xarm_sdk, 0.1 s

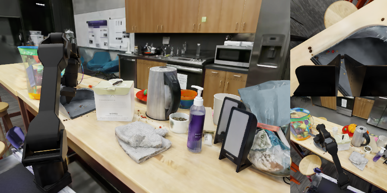R 296 369 61, -15 19 -97, 64 77 5, 5. Camera -163 -399 362, 78 54 -33, 57 -82 -1
arm.set_servo_cartesian([296.0, 369.3, 60.9, 176.8, -13.8, 140.9])
arm.set_gripper_position(51)

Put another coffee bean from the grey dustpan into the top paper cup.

arm.set_servo_cartesian([334.8, 366.9, 86.3, 173.7, -13.5, 125.1])
arm.set_gripper_position(0)
